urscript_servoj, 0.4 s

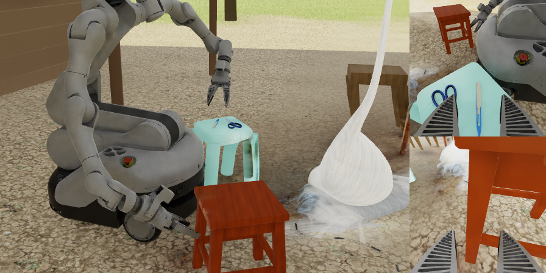R joints -52 -28 9 -40 -4 27 57, 438 -328 177, 58 56 -59, 71 -71 2, 80. L joints -67 88 175 -58 -60 -57 -72, 283 435 425, 10 -71 -69, -99 -13 0, 80. Camera 971 -1676 1060, -32 88 -34, 94 34 0
servoj([-0.9075, -0.4852, 0.1654, -0.7065, -0.0646, 0.4799, 1.0010]) # right
rq_move(85) # right
servoj([-1.1662, 1.5436, 3.0599, -1.0074, -1.0467, -0.9956, -1.2641]) # left
rq_move(84) # left

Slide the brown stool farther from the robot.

servoj([-0.9277, -0.4949, 0.1733, -0.7150, -0.0578, 0.4698, 1.0130]) # right
rq_move(83) # left
